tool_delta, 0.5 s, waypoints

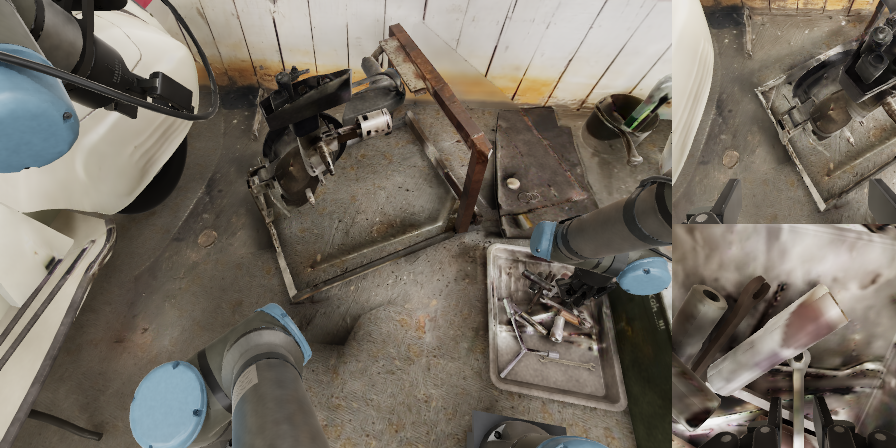R 558 918 263, 0 96 -29, 100 0 -1, 26. L -279 342 393, 9 89 45, 99 -2 -14, 88. Camera 944, -6 87 49, 100 7 0

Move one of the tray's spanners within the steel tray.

R500500500500500500475
